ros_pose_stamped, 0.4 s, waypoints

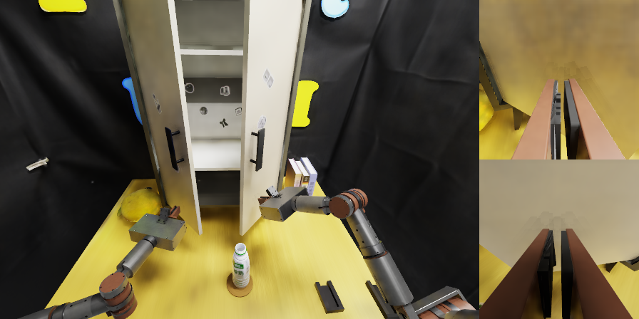R 710 -79 273, 64 59 -50, 68 -73 1, 4. L 690 230 242, 96 -24 -11, -24 -97 -1, 4. Base. Camera 145 2 772, 86 0 -50, 0 -100 0
right_pose: {position: {x: 0.7103, y: -0.0793, z: 0.2728}, orientation: {x: -0.805, y: -0.319, z: -0.466, w: 0.180}}
right_gripper: {position: 0.0044}
left_pose: {position: {x: 0.6903, y: 0.2303, z: 0.2422}, orientation: {x: 0.739, y: -0.093, z: 0.663, w: 0.079}}
left_gripper: {position: 0.0035}
base: {forward: 0.0000, left: 0.0000, turn_left: 0.000}

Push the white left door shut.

right_pose: {position: {x: 0.7193, y: -0.0767, z: 0.2739}, orientation: {x: -0.806, y: -0.323, z: -0.462, w: 0.181}}
right_gripper: {position: 0.0034}
left_pose: {position: {x: 0.7014, y: 0.2222, z: 0.2465}, orientation: {x: 0.736, y: -0.092, z: 0.665, w: 0.081}}
left_gripper: {position: 0.0043}
